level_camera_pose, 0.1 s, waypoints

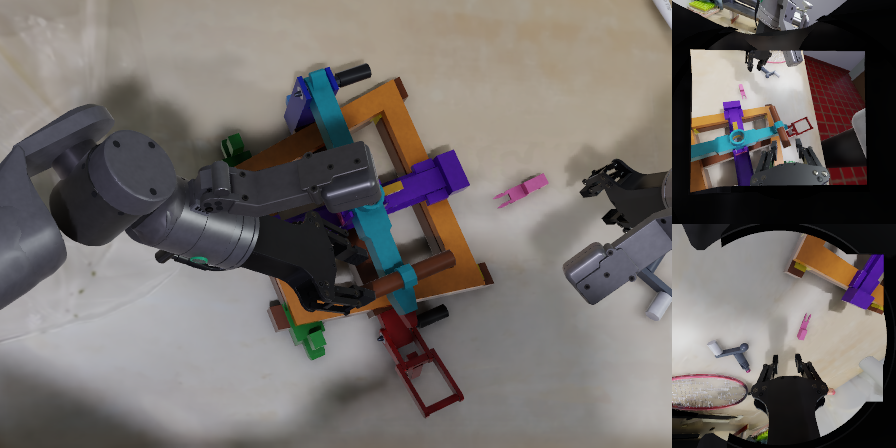R 438 759 222, -4 98 20, -70 -17 69, 32. L 151 696 123, 83 55 -12, 8 -33 -94, 35. Camera 848, 18 96 23, 98 -18 0
R609690306496598520430483569032 L538674281583555488508467406035

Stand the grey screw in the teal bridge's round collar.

R615691302499598519428486568033 L537675280585551491512464408036
